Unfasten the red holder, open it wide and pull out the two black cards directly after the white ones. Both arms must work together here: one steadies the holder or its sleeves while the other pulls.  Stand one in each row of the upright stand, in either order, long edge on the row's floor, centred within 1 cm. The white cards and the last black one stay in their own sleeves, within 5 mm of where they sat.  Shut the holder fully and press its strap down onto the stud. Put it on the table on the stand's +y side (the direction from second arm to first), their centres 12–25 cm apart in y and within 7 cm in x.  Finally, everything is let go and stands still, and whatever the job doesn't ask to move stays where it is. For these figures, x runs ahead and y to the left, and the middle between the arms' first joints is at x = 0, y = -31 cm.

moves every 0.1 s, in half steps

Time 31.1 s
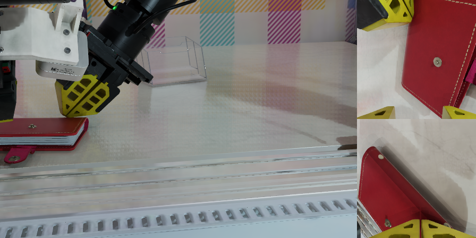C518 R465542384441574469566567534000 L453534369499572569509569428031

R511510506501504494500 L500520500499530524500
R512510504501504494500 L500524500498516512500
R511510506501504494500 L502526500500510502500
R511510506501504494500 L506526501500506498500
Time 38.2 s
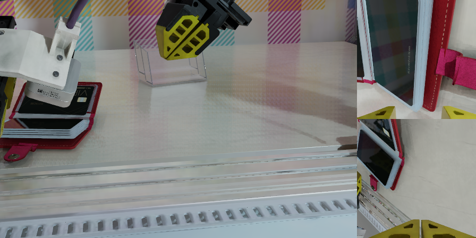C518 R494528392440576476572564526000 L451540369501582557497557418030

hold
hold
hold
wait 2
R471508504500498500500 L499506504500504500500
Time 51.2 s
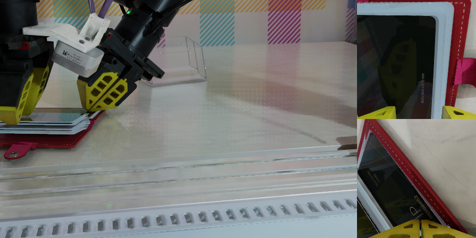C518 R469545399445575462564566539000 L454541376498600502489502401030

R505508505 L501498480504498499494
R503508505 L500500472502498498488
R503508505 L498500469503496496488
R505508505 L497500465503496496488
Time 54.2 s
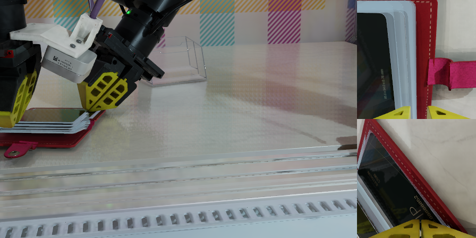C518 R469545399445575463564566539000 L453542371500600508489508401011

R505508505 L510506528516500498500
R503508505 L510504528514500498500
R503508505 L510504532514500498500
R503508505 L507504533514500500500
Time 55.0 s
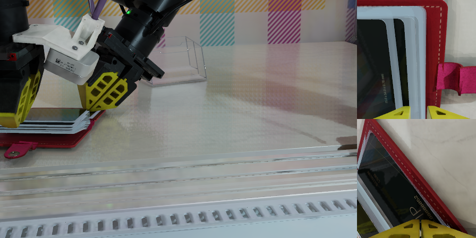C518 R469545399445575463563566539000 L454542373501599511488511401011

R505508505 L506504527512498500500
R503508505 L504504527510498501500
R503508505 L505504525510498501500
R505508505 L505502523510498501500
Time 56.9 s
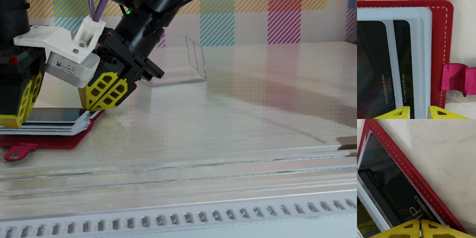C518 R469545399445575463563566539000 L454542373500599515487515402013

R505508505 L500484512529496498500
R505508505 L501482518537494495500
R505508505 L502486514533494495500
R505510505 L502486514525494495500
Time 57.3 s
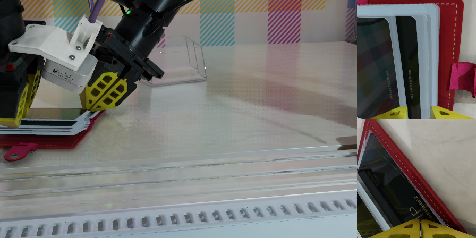C518 R469545399445575463563566539000 L454542374501596528486528405014

R505510505 L502488514515492496500
R505508505 L502488512511492495500
R505508505 L502488512511494495500
R505510505 L502488512511494495500
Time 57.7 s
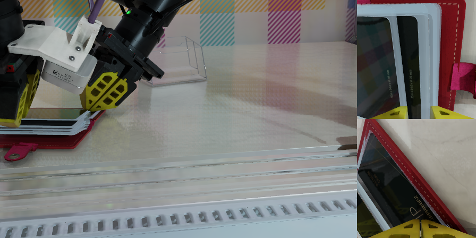C518 R469545399445575463563566539000 L454542374501595530487530405015

R505508505 L502488512511494495500
R505508505 L502488512510494497500
R506510503 L505490511508496497500
R506508503 L505492509506498499500
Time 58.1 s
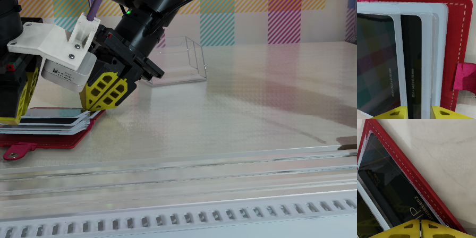C518 R469545399445575463563566539000 L453541375501595533489532406015

R506508503 L505492509
R506508503 L505494507
R504508503 L505494507
R504508501 L505494507
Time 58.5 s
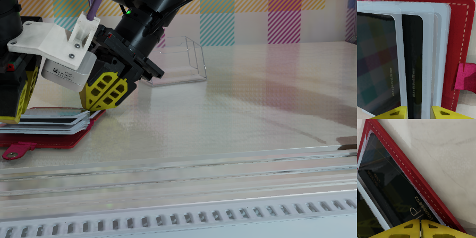C518 R469545399445575463563566540000 L453541375501594534489533406015

R506508501 L505496505
R506508501 L505496505
R506508501 L505496505
R506508501 L505496505
R506508501 L506496503
R506508501 L508496503
R506508501 L505496505
R506508501 L505496505
R506508501 L506496503
R506508501 L506496497
R504508501 L505496491
R506508501 L505492497
R504508501 L504488501503498496500
R506508501 L505492505
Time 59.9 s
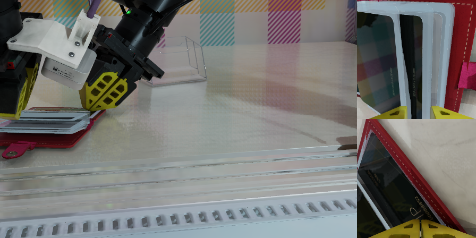C518 R469545399445575463563566540000 L453540376501593536488536408015

R506508501 L505494511501498496500
R504508501 L506496515
R506508501 L508496513
R506508501 L508496513
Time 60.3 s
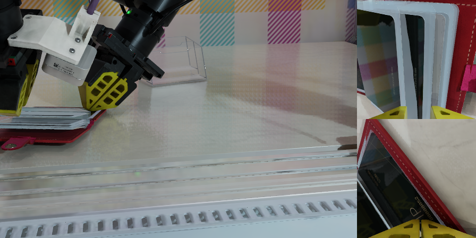C518 R469545400445575463564566540000 L453539377501593537489537408015

R504508499 L509500509
R505508497 L509500507
R505508497 L507502505
R505508497 L509502505
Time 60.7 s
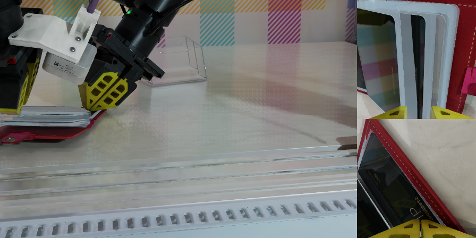C518 R469545400445575463564566540000 L453539377501593537489537408015

R505508497 L507502505
R505508497 L507502505
R505508497 L508502503
R505508497 L508502503
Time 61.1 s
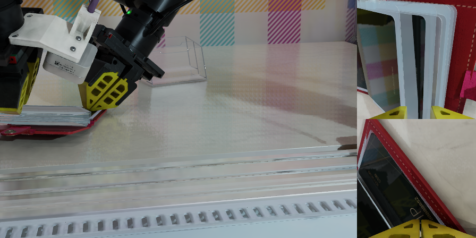C518 R469545400445575464564566540000 L453539377501593537489537408015

R505508497 L508502503
R505508497 L508502503
R505508497 L508502503
R505508497 L508502503
R505508497 L506502497
R505508497 L507502491
R505508497 L506500485
R505508497 L505500478
R505508497 L503502480
R505508497 L502504474495500495500
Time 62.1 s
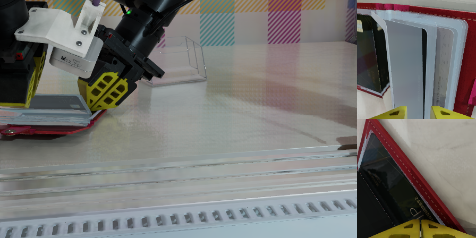C518 R469545400445575464564566540000 L456537379504591542490542410015

R505508497 L487512460488500502500
R505508497 L478516453483500508500
R505508497 L474520454481500509500
R505508497 L470522455480500511500
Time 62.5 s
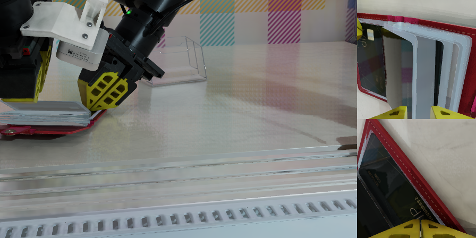C518 R469545400445575464564566540000 L458536379507590544492544411015

R505508497 L468522457480500511500
R505508497 L470522457480502511500
R505508497 L468524457480502513500
R505508497 L468524457480502513500
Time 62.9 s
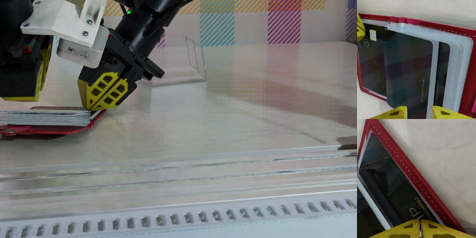C518 R469545400445575464564566540000 L458536379507589544493545411015

R505508497 L469526459480502513500
R505508497 L471524464482502514500
R505508497 L474520470486502512500
R505508497 L477516479490502511500
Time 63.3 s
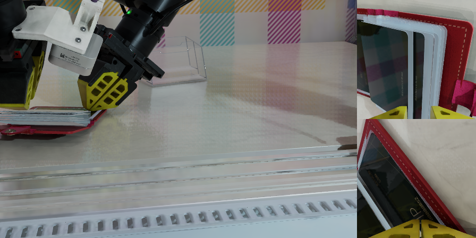C518 R469545400445575464564566540000 L456538375504592539491539408015

R505508497 L484512486493500507500
R505508495 L491506495
R505508497
R505508497
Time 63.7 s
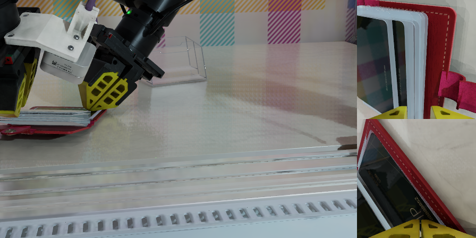C518 R469545400445575464564566540000 L454539374502593536489536407015

R505508497
R505508497
R505508497 L503494510
R505508497 L503488519
R505508497 L506488531504502501500
R505508497 L510488544506502499500
R505508497 L517486539506504499500
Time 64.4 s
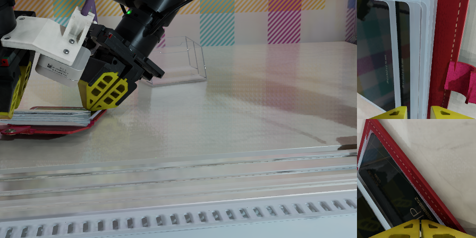C518 R469545400445575464564566540000 L451540375498594535491534407015

R505508497 L522490533507506495500
R505508497 L528494528509508493500
R505508497 L529498526509506491500
R505508495 L529504524509504491500
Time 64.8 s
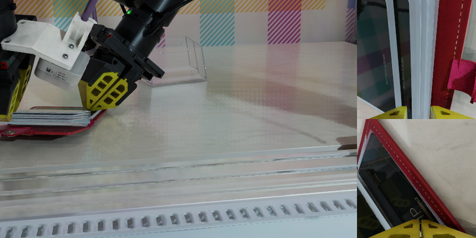C518 R469545400445575464564566540000 L451541375497594533489533406015

R505508495 L527502524510504489500
R505508495 L527506524512502490500
R505508495 L527508522512502490500
R505508495 L527506524512502490500
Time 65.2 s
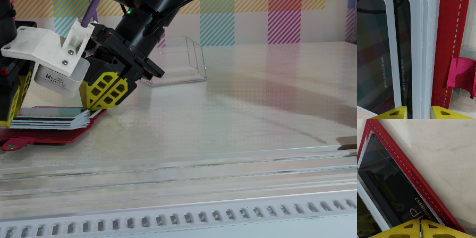C518 R469545400445575464564566540000 L451542375498594533489533406015

R505508495 L527508524512502490500
R505508495 L525508524511502491500
R505508495 L527508524511502491500
R505508495 L525506524511502491500
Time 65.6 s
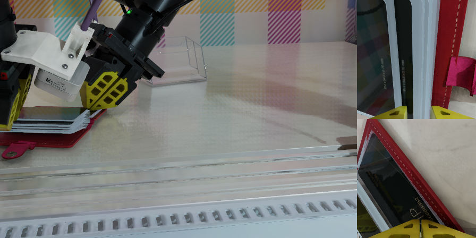C518 R468545400445575464564566540000 L451543375498594533489533406015

R505508495 L527504526512502490500
R505508495 L527502526512502490500
R505508495 L527504526512502490500
R505508495 L527504526512502490500
R505508495 L527504526512502490500
R505508495 L527504524512502490500
R505508495 L527502524512502490500
R505508495 L527504524511502491500
R505508495 L527504526511502491500
R505508495 L525504526511502491500
R505508495 L527502526512502490500
R505508495 L522504519509500493500
R505508495 L514506512505500495500
R505508495 L507508505502500498500
R505508495 L502508500500500500500
R505486495 L500510500
R505464495 L500512500
R501458492500508484540 L500512500
R494452487500518474540 L500512500
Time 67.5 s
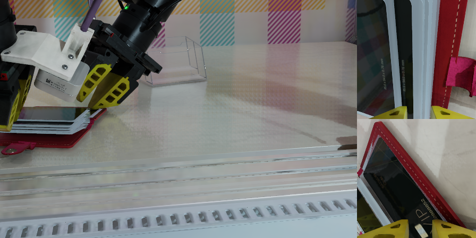C518 R468544401445575464564566540015 L451543375498594533489533406015

R494456483497526463540 L500512500
R503464478494534455540 L500512500
R502462474491536452540 L500512500
R502466470489538452527 L500512500
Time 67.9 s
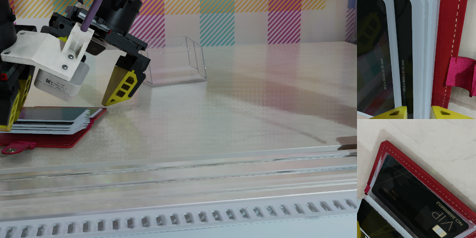C518 R465540402457587476581549533085 L451543375498594533489533406015

R501468466486538454511 L500512500
R497466463486540456500 L502508500
R495466461486540456500 L502508502
R495470461486540458500 L502508502
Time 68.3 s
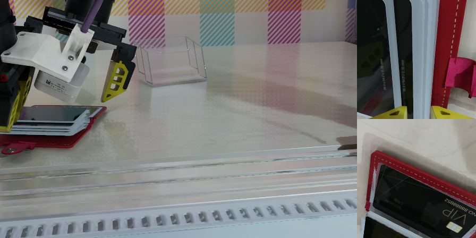C518 R461540401473594481594531518092 L451543375498594533489533406015

R502476460486538458500 L502508500
R506476458485536460500 L502508500
R510474461487532466500 L502508500
R510470459487532466500 L500508500
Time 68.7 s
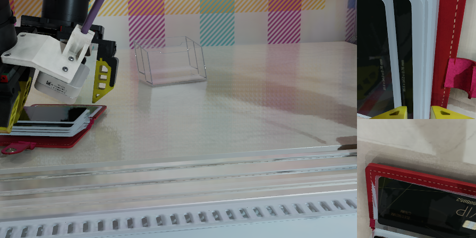C518 R459542400486597483599516505092 L451544375498594533489532406015

R510468457487532466500 L500508502
R508468459488528470500 L500508500
R518468458487520476500 L500508500
R526466459486514482500 L500508502
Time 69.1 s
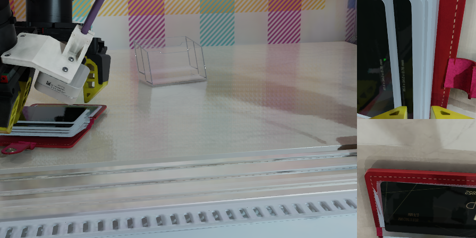C518 R458542399497599484600503494092 L451544375498594533489532406015

R523464465488512488500 L500508502
R515464468489508494500 L500506502
R508464469490508497500 L500506502
R506466469490506499500 L500506502
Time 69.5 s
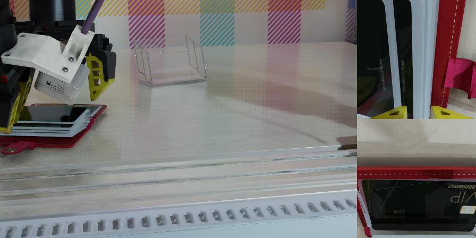C518 R460542398500598482600498491092 L451544375498594533489532406015

R504466472490506501500 L500506502
R501470476492504503500 L500506502
R498472486495502505500 L500506502
R495474493497500506500 L502506500
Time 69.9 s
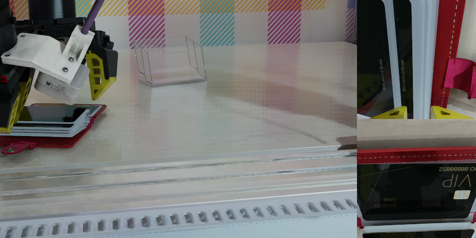C518 R461541395502598479599496489092 L451544375498594533489532406015

R496474497 L502506500
R496476499 L500506502
R496482501 L502506502
R496490501 L502506500
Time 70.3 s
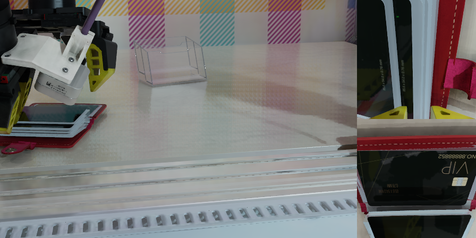C518 R460538395500598479599497489092 L451544375498594533489532406015

L502506500
R500506502 L502506502
R500508502 L502506500
R500508502 L502506500
R500508502 L502506502
R500508502 L502506502
R500506502 L502506500
R500506502 L502506502
R500506502 L502506502
R500506502 L502504502
R500514500502502498500 L502506502
R502520500504502499500 L502504502
R502526500506504499500 L502504502
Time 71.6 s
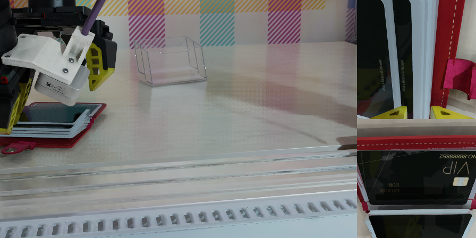C518 R461539394500598479599497489092 L451544375498595533488532406015

R502526498506504499500 L502504502
R495512503508506503500 L502504502
R491502507509506505500 L502504502
R495502505508504503500 L502504502
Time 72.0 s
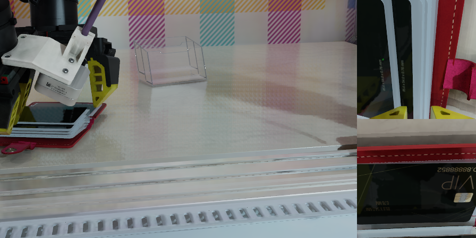C518 R461543394501598479599496489092 L451544375498595532488532406015

R495500503508504503500 L502504502
R495500503508504503500 L502504502
R497496504508504503500 L502504502
R497494504506504503500 L502504502
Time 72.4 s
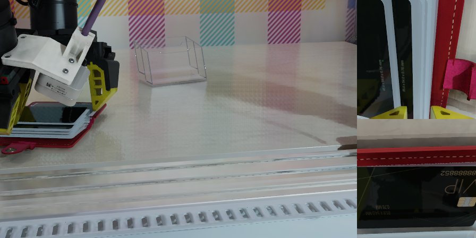C518 R461544393501598479599497489092 L451544375498595532488532406015

R497496504506504503500 L502504502
R497494504506504503500 L502504502
R497494504506504503500 L502504502
R497494504506504501500 L502504502
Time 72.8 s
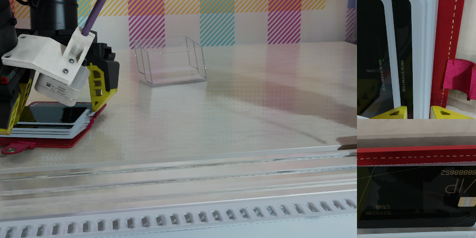C518 R461544393500598481599498488092 L451544375498595532488532406015

R497494506 L502504502
R499494504 L502504502
R499494504 L502504502
R499496504 L502504502
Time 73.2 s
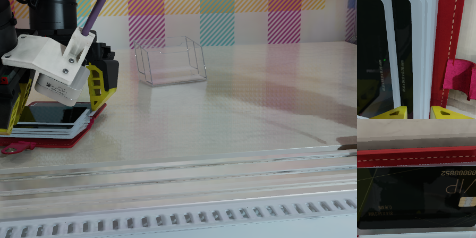C518 R461544394500598482599498487092 L451544375498595532488532406015

L502504502
L502504502
L502504502
L502504502
L502504502
R499498496 L502504502
R499498492 L502504502
R497496490 L502504502
R496496485 L502504502
R498498486 L502504502
R497500490 L502504502
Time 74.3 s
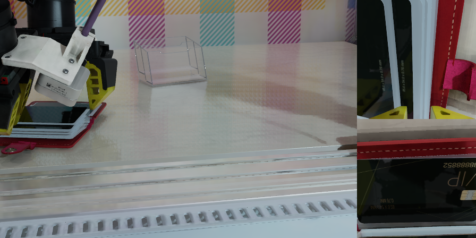C518 R460543393500599483599498487092 L451544375498595532488532406015

R499500494498500500495 L502504502
R501502496498500500495 L502504502
R501502496498500500494 L502504502
R501502496498500500494 L502504502
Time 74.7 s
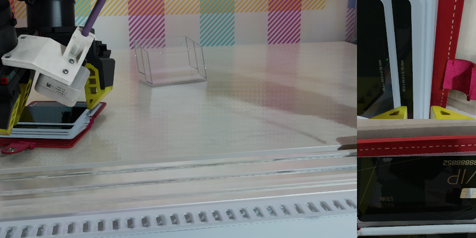C518 R460543393500599483599498487086 L451544375498595532488532406015

R501502496498500500494
R499502496498500500494
R499502496498500500495
R499502496498500500495
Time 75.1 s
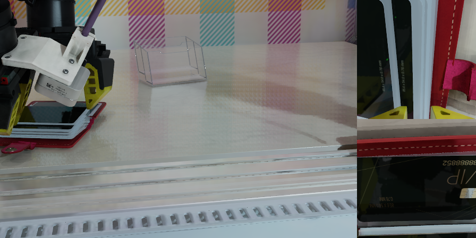C518 R460543393500599483599498487084 L451544375498595532488532406015

R499502496498500500507
R500500498
hold
hold
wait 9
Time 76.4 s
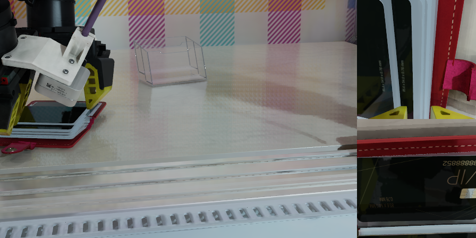C518 R460543393500599483599498487084 L451544375498595532488532406015

R500502498500500500514
R500500498500500500507
hold
hold
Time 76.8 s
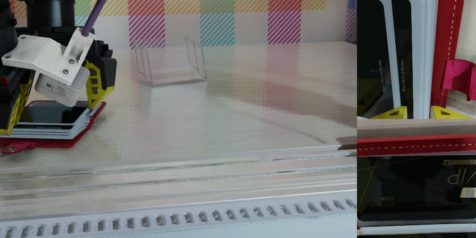C518 R460543392500598483599498487091 L451544375498595532488532406015

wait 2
R500502498
R501502496
R499502494
R499504492
R499502492
R499502494
R499502494500500500495
R499502494500500500495
R499502494500500500494
R499502494500500500494
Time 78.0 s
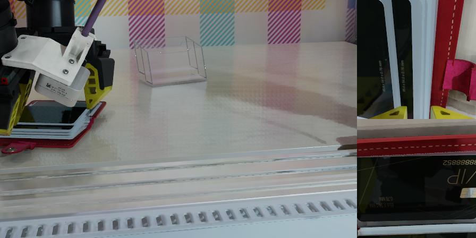C518 R460543393500599483599498487085 L451544375498595532488532406015

R499502494500500500494
R499502494500500500494
R499502494500500500495
R501502494500500500495
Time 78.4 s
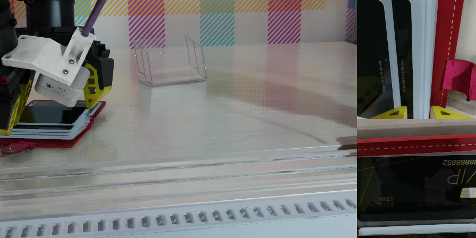C518 R460543392500599483599498487084 L451544375498595532488532406015

R501502494498500500507
R499502494
R499502496
R499502496
R499502496
R499502496
R501502496
R499502496
R501502496
R501502496
R499502496
R501502496
R499502496
R500502502
R501502508
R502502512
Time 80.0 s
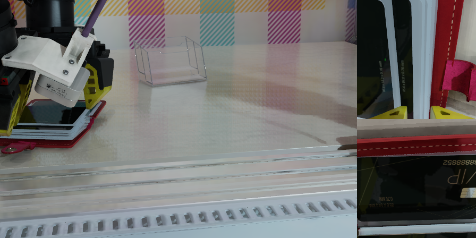C518 R460543392500599484599498487084 L451544375498595532488532406015

R501500518
R503500525
R504500531
R505500535
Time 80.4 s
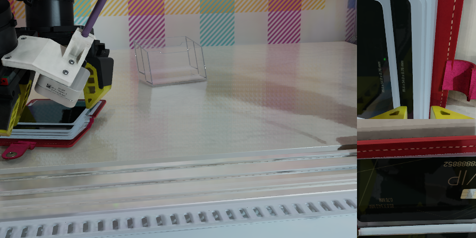C518 R460543393501598482599497487084 L451544375497595532488532406015

R505500539
R506500545
R507498549
R505498547506498503500
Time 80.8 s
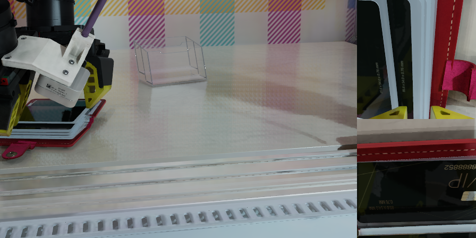C518 R460543393501598479599497487084 L451544375497595532488532406015

R506500545508498503500
R506498543508500501500
R506500543510500501500
R506498543510500501500
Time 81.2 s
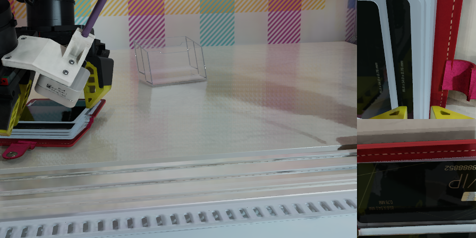C518 R460543393501598479599497488084 L451544375497595532488532406015

R506500543510500501500
R506500541510500501500
R505500539510500501500
R503500533510500501500
